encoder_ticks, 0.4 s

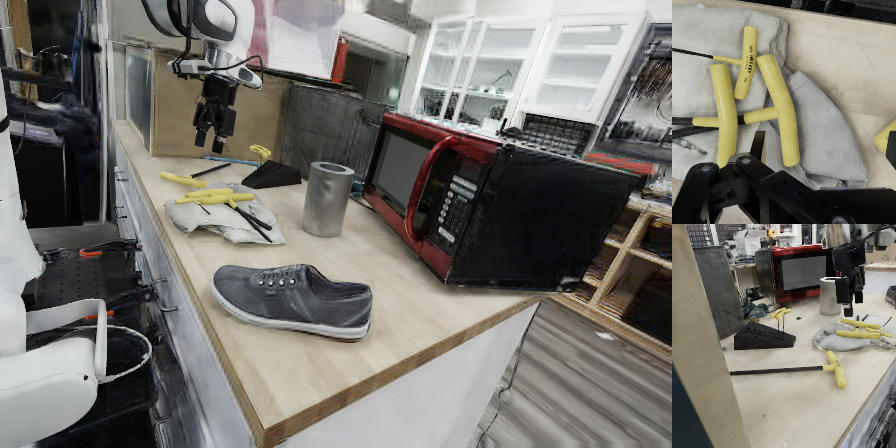R joints 9 -9 12 -140 0 118 12, 378 136 126, -20 -11 -97, -15 99 -8, 88. Camera 127 -662 311, 61 70 -37, 78 -59 19
2148,1941,2183,452,2044,3396,2181,88

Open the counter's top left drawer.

2198,1954,2250,434,1992,3448,2212,88
